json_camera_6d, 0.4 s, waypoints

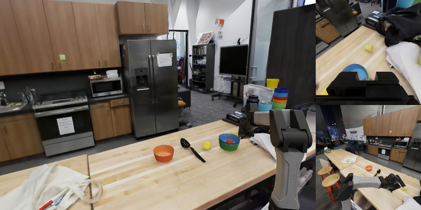R 483 193 999, 9 39 92, 95 25 -20, 12. Camera 572, -6 -96 -29
{"arm": {"position": [0.483, 0.193, 0.999], "rotation": [0.305, -0.889, 0.343, 0.948, 0.248, -0.200], "gripper": 0.012}}

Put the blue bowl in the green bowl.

{"arm": {"position": [0.483, 0.192, 1.000], "rotation": [0.301, -0.890, 0.341, 0.949, 0.246, -0.195], "gripper": 0.021}}
